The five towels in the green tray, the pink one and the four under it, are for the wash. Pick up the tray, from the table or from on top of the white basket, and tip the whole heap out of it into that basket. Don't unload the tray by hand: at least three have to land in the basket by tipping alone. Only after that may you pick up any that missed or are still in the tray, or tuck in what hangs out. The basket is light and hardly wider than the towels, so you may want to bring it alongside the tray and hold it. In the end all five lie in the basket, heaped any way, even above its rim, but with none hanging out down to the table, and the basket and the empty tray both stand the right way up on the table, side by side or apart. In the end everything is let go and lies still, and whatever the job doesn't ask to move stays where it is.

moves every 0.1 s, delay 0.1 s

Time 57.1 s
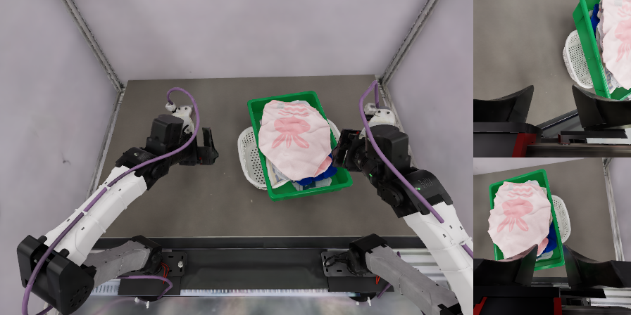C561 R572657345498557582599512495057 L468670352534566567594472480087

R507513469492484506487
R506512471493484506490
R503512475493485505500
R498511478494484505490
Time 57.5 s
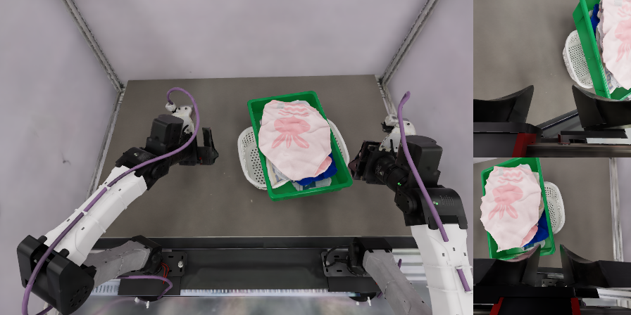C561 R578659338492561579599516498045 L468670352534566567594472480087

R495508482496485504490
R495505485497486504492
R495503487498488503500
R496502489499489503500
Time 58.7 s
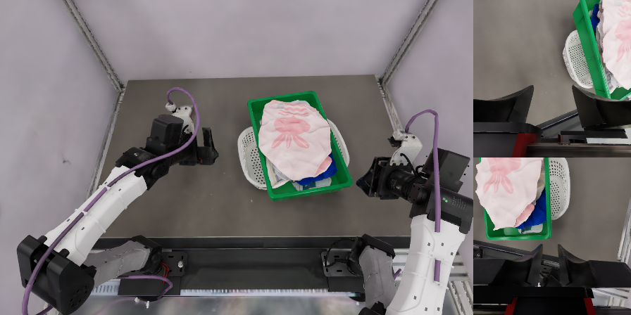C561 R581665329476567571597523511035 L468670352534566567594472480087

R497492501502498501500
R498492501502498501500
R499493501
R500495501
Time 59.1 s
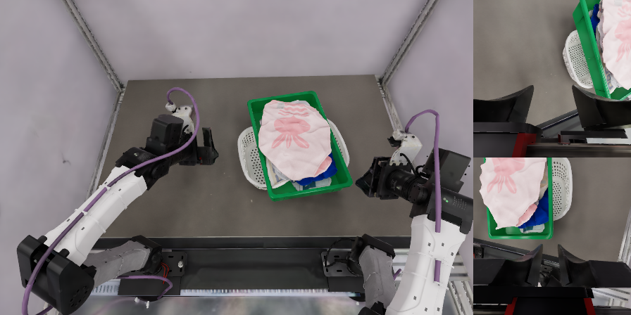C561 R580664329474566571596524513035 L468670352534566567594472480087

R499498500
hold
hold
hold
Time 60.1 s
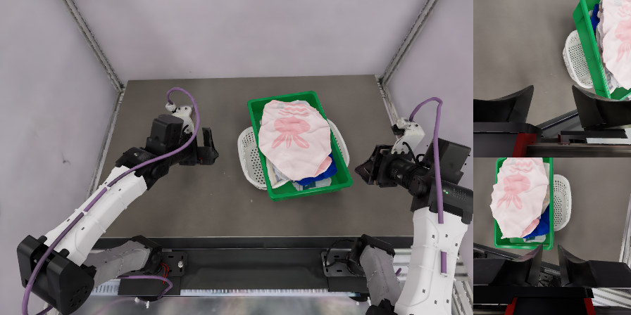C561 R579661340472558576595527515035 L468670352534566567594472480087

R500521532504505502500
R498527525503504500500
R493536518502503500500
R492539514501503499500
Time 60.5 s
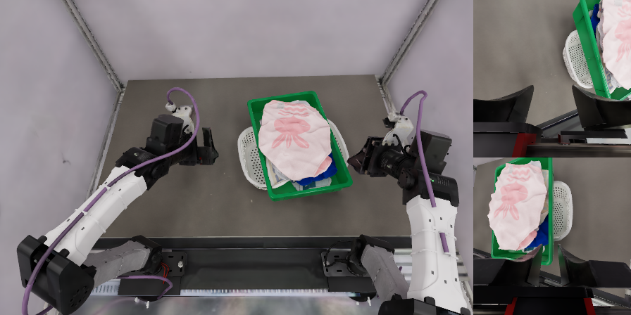C561 R577667346470557576594530515035 L468670352534566567594472480087

R493535512502504499500
R494533511502504498500
R494532507500503499500
R493532503498501499500
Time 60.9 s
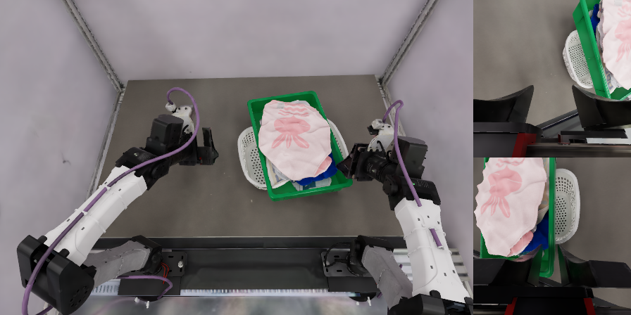C561 R573678348468559575594531516035 L468670352534566567594472480087

R496525502498502499466
R499517503500502499466
R502513502500503498477
R503513501500502497488
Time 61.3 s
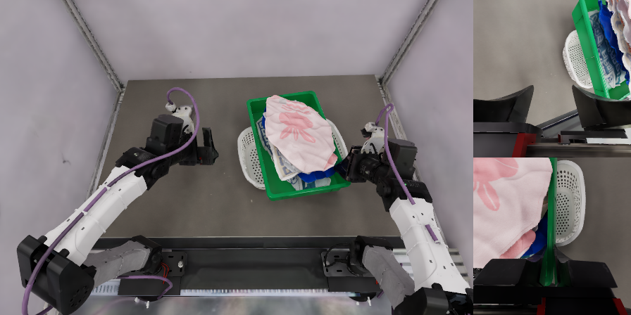C561 R571682348467559574593533516013 L468670352534566567594472480087

R503505500500502497488
R502498500500502497488
R502484500500502497490
R502472500500502497490
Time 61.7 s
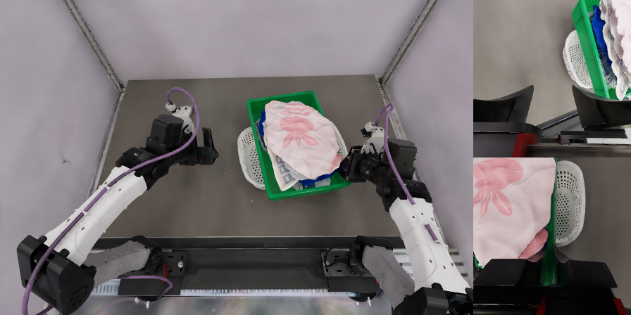C561 R571681348467559573593533515013 L468670352534566567594472480087

R503465501500502497490
R503461503502502498490
R501469505504501498490
R500477506506500499490
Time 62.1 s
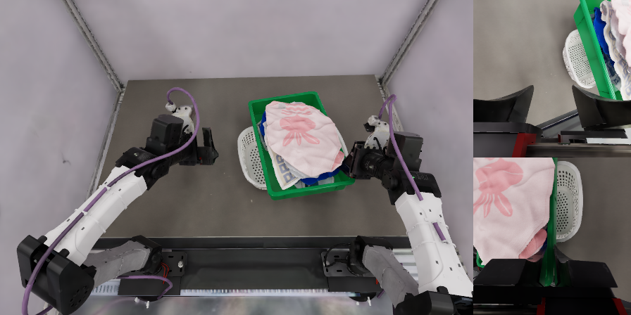C561 R572676347469564570594532512013 L468670352534566567594472480087

R499482508507500499490
R499483508508500500490
R499483508508500500490
R499483508508500500490
R499483508508500499490
R499484508508500500490
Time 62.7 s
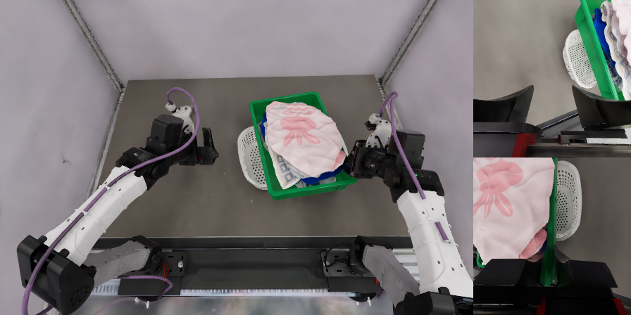C561 R572674346470565570594531511013 L468670352534566567594472480087

R499485508507500500490
R499486509507500501490
R499488509506500501490
R498489508505499501490
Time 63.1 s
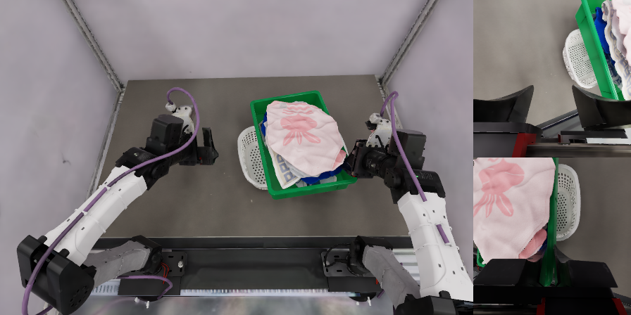C561 R572673347471564571595530512013 L468670352534566567594472480087

R498491507505499501490
R498491507505499501490
R498493506504499501490
R498495504503499501490
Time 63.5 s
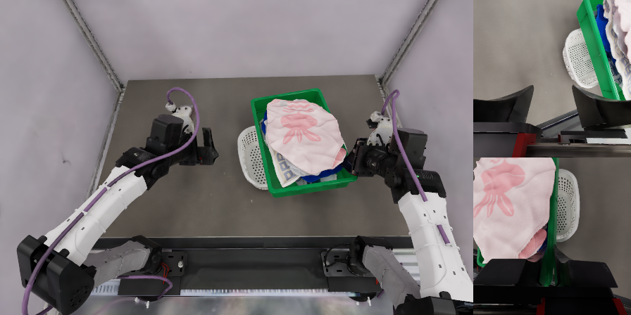C561 R573672348471563573595529512013 L468670352534566567594472480087

R497496502
R497498501
R497499500
R497500499
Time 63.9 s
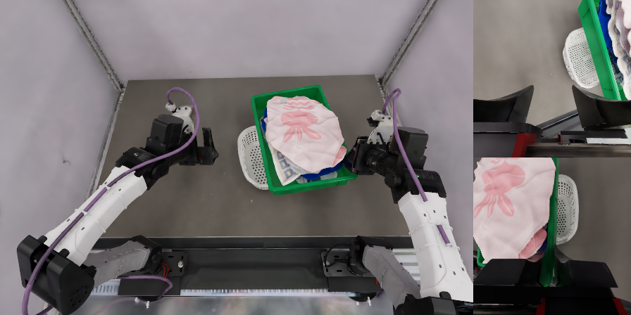C561 R573671349471561574595529513013 L468670352534566567594472480087

R498500499
R498500499
hold
hold
hold
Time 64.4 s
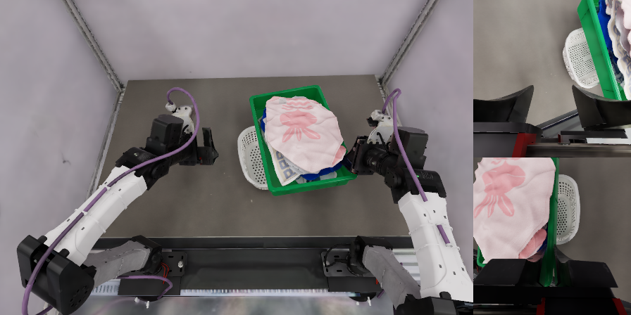C561 R572671349470561573595530514013 L468670352534566567594472480087

hold
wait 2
R504493501 L509506500495495500492
R508485503500498500490 L518512501491490501492
R514478505499496500490 L530518501486487502480
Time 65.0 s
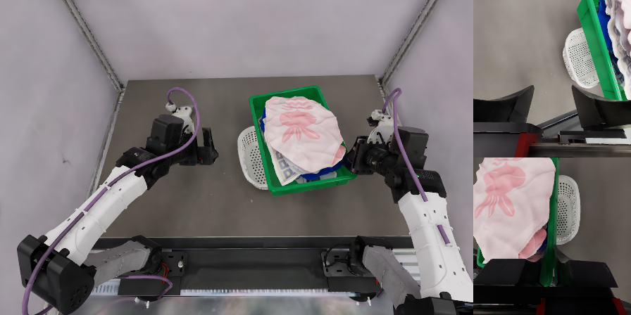C561 R572669349470560574594530515013 L469671352533568565594472481083

R519481504496494500490 L537516503485484502486
R518491501494494500490 L532509505487483501490
R518500500492492500490 L532508506488482501486
R517504500492490501490 L532508505488482501486
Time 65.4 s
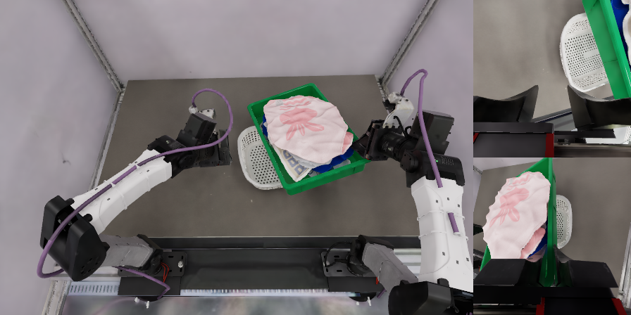C561 R578657354469555577594528518013 L480678352526579556596473493064

R515506500491488502490 L533509505488484502489
R516508500491487503490 L531516507489486501489
R515509500491486503490 L528521510490487501490
R511511497490486505490 L523522511492488501493
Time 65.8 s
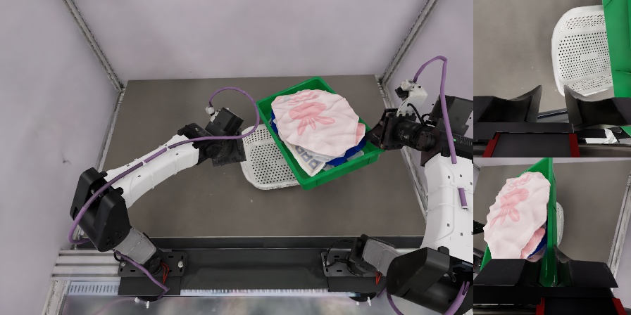C561 R587653361465556575594524526013 L493684354518587547596475508043

R508513496490486506490 L516526516496492501500
R505514493489487507490 L508529520500495500500
R499515488489489508490 L503521518502497500500
R492515484489491509490 L502523520503497499500
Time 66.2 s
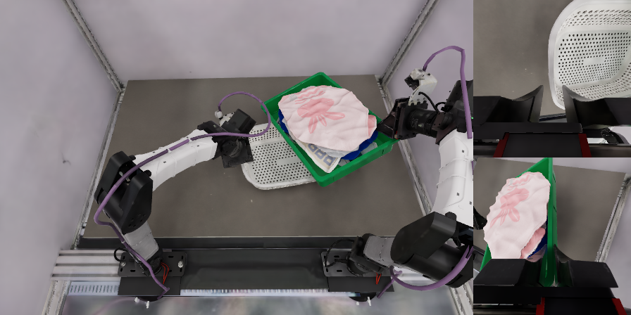C561 R594652366462558572592520533013 L496693356515589542596477514043

R486517479489493510490 L499527518501497501500
R483517478488494511490 L498523515501497501460
R483517478488496512490 L498517511501498501460
R484517479488497512490 L499507507502499500470
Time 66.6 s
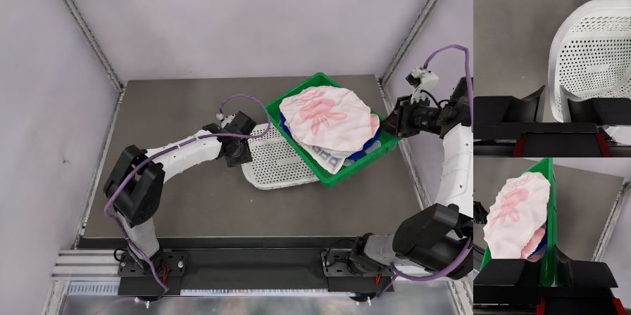C561 R595652366460558571591518537013 L497700360514590542596478516012

R486517480488497511490 L499503505502499500490
R487516481488498510490 L496492507501499500490
R489515483489499508490 L494481509501499500490
R490511485491500507490 L486473517501506500490
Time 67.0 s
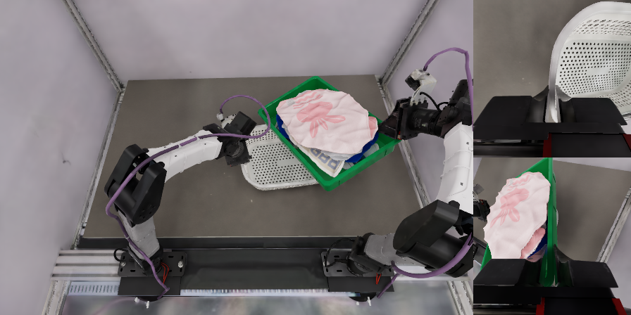C561 R593653364456558568589524538013 L497700360514590542596478515011

R492508488493500505490 L478467524501512500490
R494507490495500504490 L474470530502519498490
R496506493496500503490 L475475531503525497490
R497505495497500502490 L481480529503530495490
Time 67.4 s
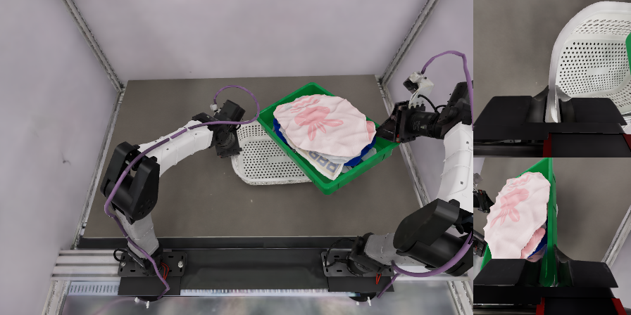C561 R592655362453560565588529537013 L485696368514591539598483506011

R498503497 L486482528503534494490
L489484529502535493490
L489486529501536493490
L488486527501536492490
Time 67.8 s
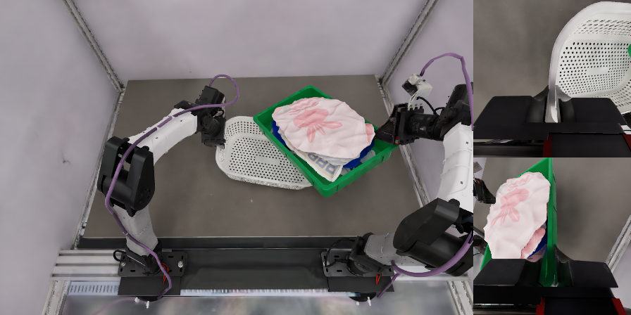C561 R591656361452560564588531537013 L477695375522591535597483483011

L487486525501536492490
L488493520501533492490
L490500517500530492490
R502500501 L496510510499523493490
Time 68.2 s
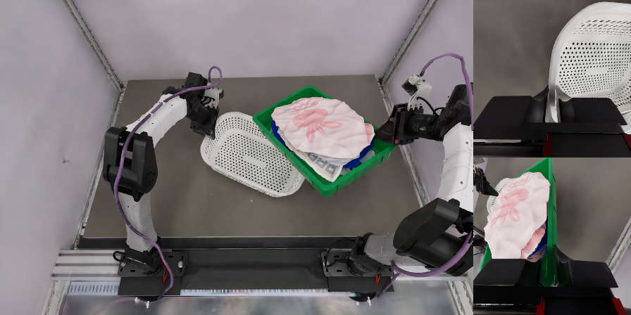C561 R591656361451560563587532537013 L468696386533591527587482455011

R502500501 L500517505499516493490
R502500501 L504513500499510495530
R502500501 L505507499500507496530
R502500501 L502496497499504496527
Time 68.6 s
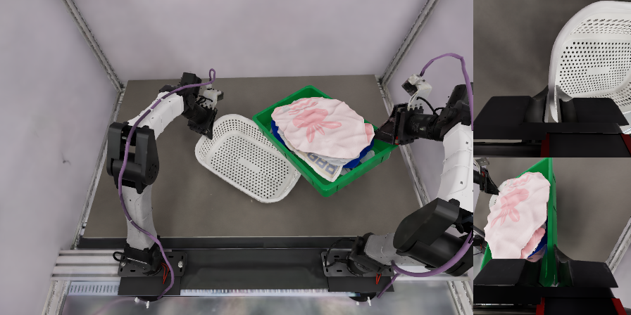C561 R591656361451560563587532537013 L467699387538590522581479445038

R502500501 L498488495499503497500
R502500501 L493477493499502497500
R502500501 L490468491499501497500
L490463492500501497500
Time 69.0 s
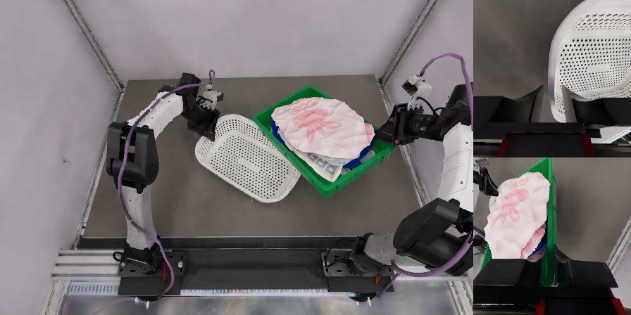C561 R591656361452560563587532537013 L465699386539590519580477445040

L492457494502501496500
L494456495503501496500
L496458495503501496500
L497462495502501496500
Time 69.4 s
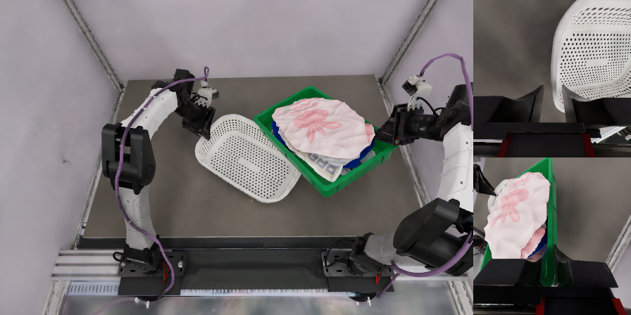C561 R591656361452561563588531536013 L463694385539590519580477445040

L497467494502501497500
L497469494502501497500
L497469494502501497500
L497467496503501496500
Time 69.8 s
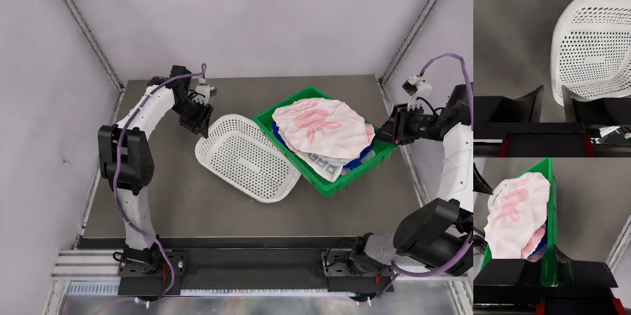C561 R591656361452561563588531536013 L462691384539590518580477445040

L498468497503501496500
L499471497503501496500
L501474497503501496500
L502476497503501496500
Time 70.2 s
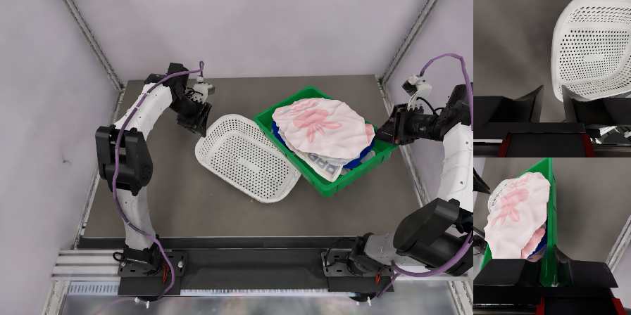C561 R591656361452561563588531536013 L460689384539590518580477445040

L502476498503501496500
L502478499504501497500
L501484500503500498500
L501494499
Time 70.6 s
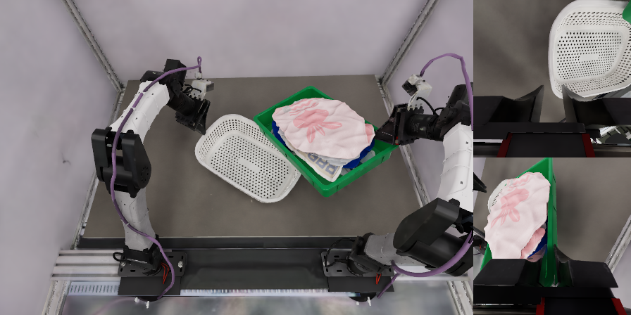C561 R591656361452561563588531536013 L461682383541589521579477443040

L500503499
L500507500
L500506500
L500506501
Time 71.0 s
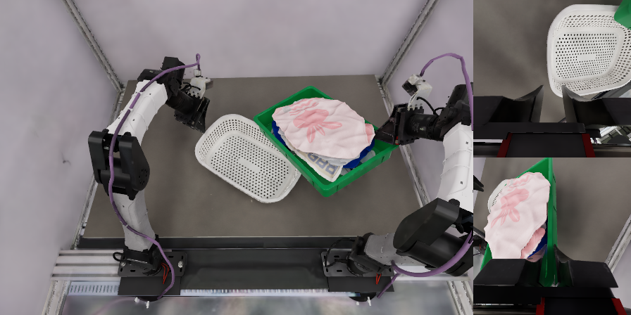C561 R591656361452561564588531536013 L461681383542588521579476443040

L500506501
L500506501
L500506501
L500506501
L500506501
L500505501
L500503501
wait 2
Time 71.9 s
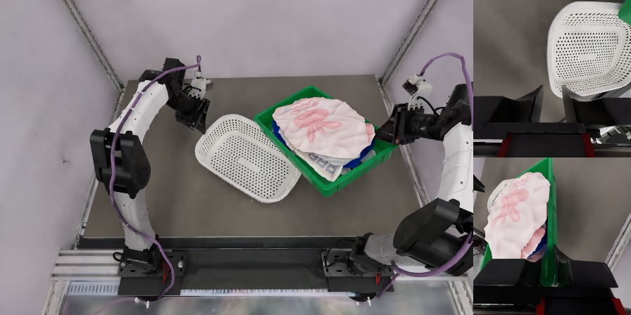C561 R591656361452561564588531536013 L461683383542589520579476444040

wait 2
R508495509501502500490
R515490518502504499490
R524495528503506498490
R530502532504508498490
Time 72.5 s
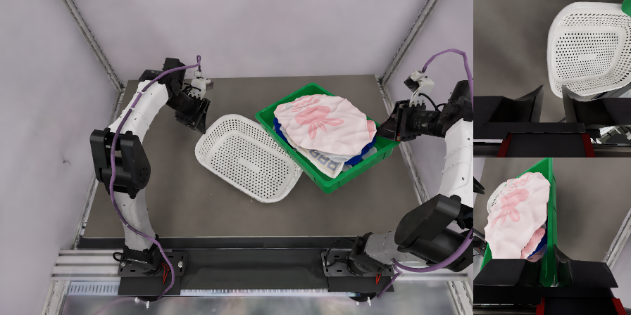C561 R593654364453560565588530536013 L461682383542589520579476444040

R530509530504509498490
R532517528504511498490
R532520528504512497490
R526518523504510498490
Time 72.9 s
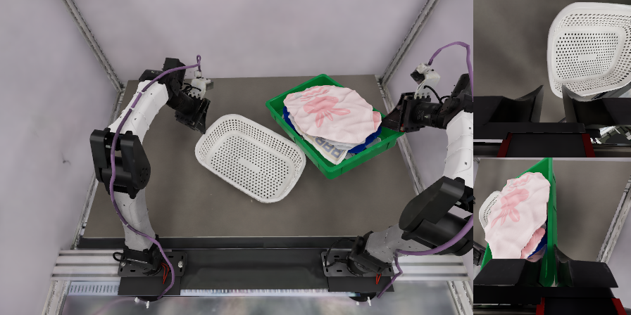C561 R602657374460559570592527530013 L461682383542589520579476444040

R526528521502512499490
R527535521500514500490
R523532516500513500490
R526532520501514500490
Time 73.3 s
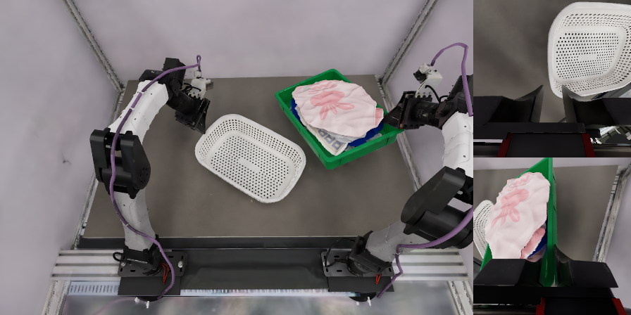C561 R607665380466558574594528521013 L461682383541589520579476444040

R528531523503515499490
R523523519504512498490
R521530512504509497490
R519535503504505496490
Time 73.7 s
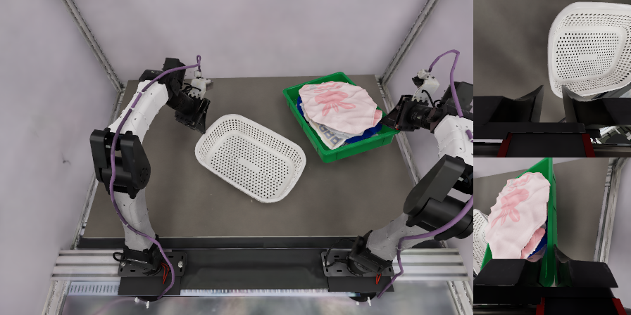C561 R611673385471558576595530513013 L461682383541589520579476444040

R515530500504503497490
R513535495502501497490
R511537492503498497490
R509536491502498496490
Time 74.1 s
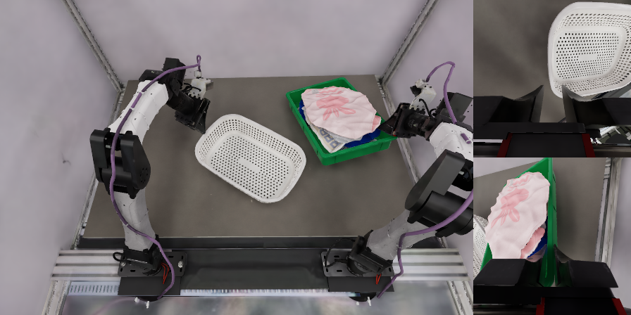C561 R614681385472556578594531512013 L461682383541589520579476444040

R509543487499498496490
R508547485497498495490
R507552483496497494490
R508557481495498494490
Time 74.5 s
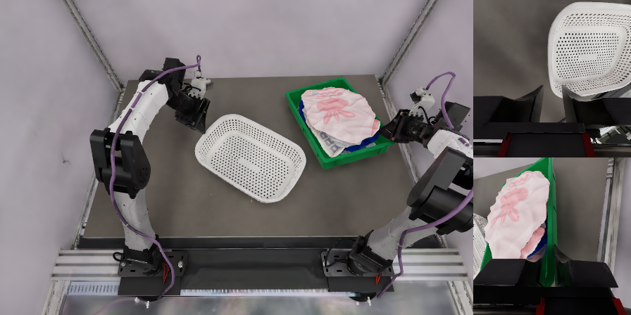C561 R615686384469553579593533515013 L461682383541589520579476444040

R507559479492499495490
R506559477490500495490
R505549480491501494490
R505540482492501494490
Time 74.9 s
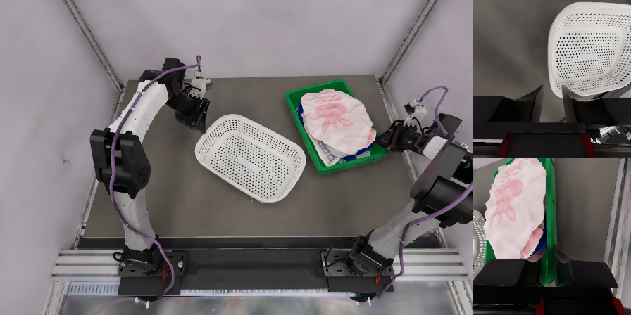C561 R614697382465554577592536517013 L461682383541589520579476444040

R506531483494501493523
R507526485494502492523
R510517485494502492522
R511510483493502493500
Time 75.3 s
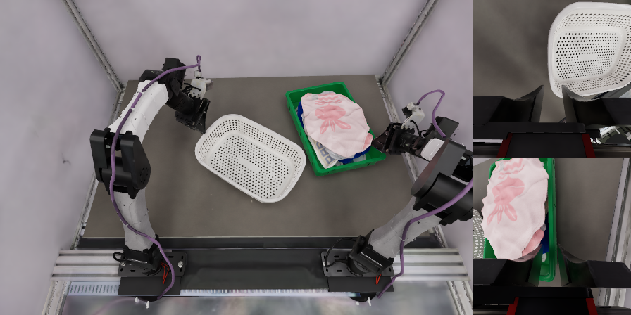C561 R615699382465554577592535517034 L461682383541589520579476444040

R515498473492502493500
R519486465491502492500
R522477451491501489500
R520475440491500488500
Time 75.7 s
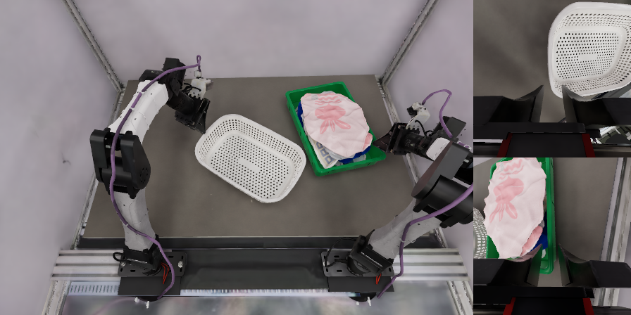C561 R619694378467555577593534516036 L461682383541589520579476444040

R516482433490499488500
R511490431488499490500
R504503447487498493500
R499511462488497495500
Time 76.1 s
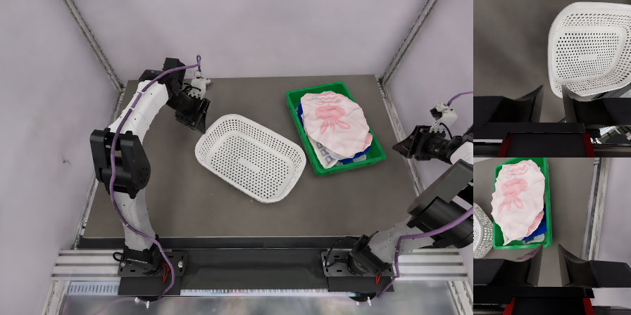C561 R625682364473557577595527514036 L461682383541589520579476444040

R495517475489497496500
R496519479490498496500
R498518481491499496500
R499517482491499496500
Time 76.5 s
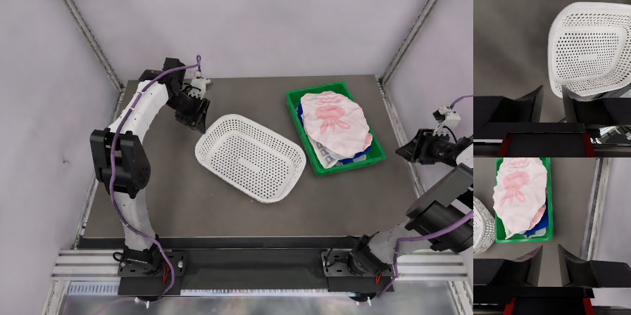C561 R624682362471558576595527516036 L461682383541589520579476444040

R500516483491500496500
R502515485492501496500
R503513488493502497500
R502510491495502498500
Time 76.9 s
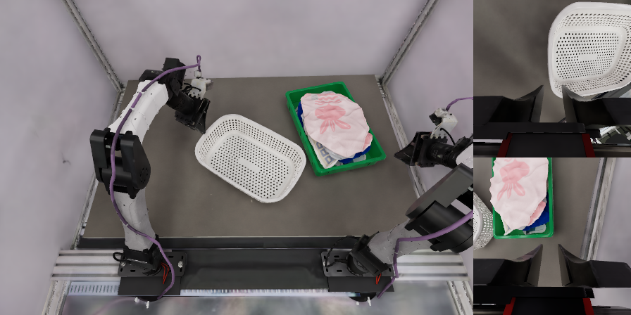C561 R623685359471563572595525516036 L461682383541589520579476444040

R502507495497501499500
R501503498
hold
hold
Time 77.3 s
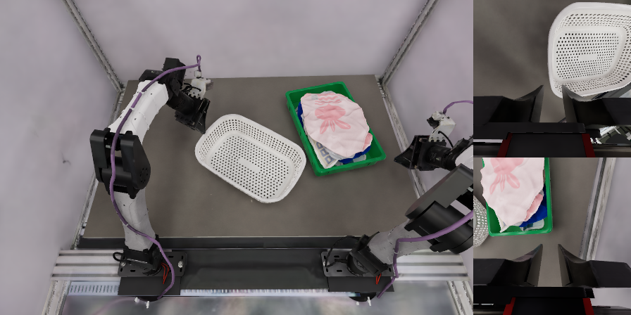C561 R624687358473566570596524515036 L461682383541589520579476444040

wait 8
R500500517503501502500
R501500532505502503500
R501500535505502503500
R498504544506500504500
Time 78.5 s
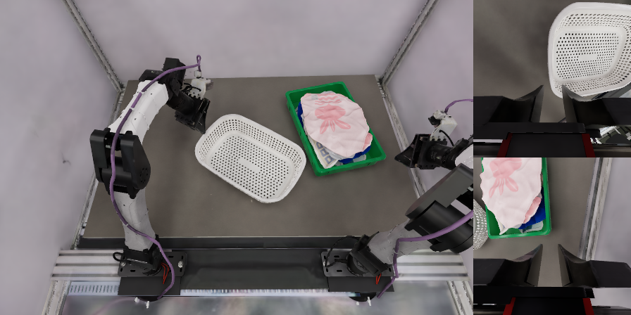C561 R625687360474565572596525513036 L461682383541589520579476444040

R497503550506498503500
R498500550507498502500
R497505552508497500500
R496510550508497499500
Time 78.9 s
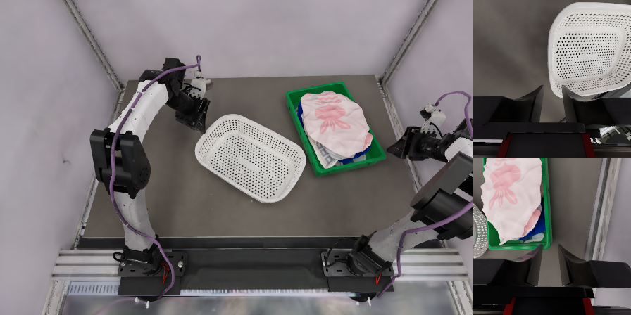C561 R622691371470562572595529514036 L461682383541589520579476444040

R498508540507497499500
R495516533506498498500
R494520526506498497500
R491525522505499497500
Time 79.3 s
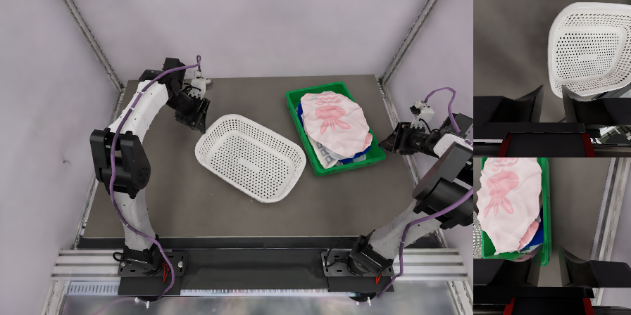C561 R620696378468560574594529517036 L461682383541589520579476444040

R485536516501498499500
R483540508497498502500
R479549499492498503500
R481549494489499504464
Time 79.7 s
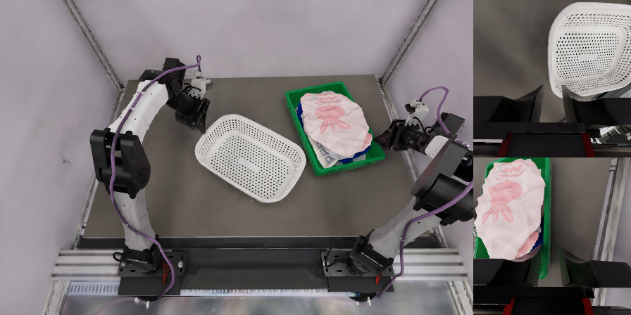C561 R618697385466552579594527523036 L461682383541589520579476444040

R482549490487500503464
R486550489485501501476
R492552486483503500489
R493544485483503500489
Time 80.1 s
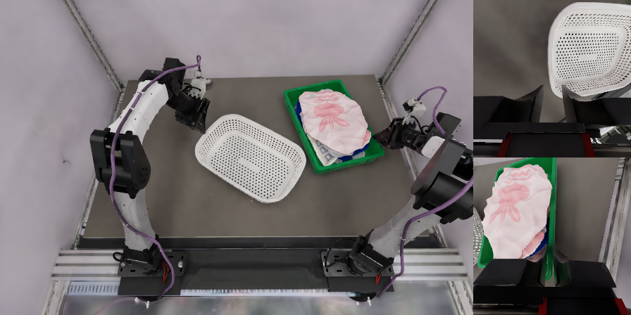C561 R615696386463548579592528526012 L461682383541589520579476444040

R495536485483503500489
R497522486483503500490
R499507487483503500490
R499492487483503499490
R495480486485502501500
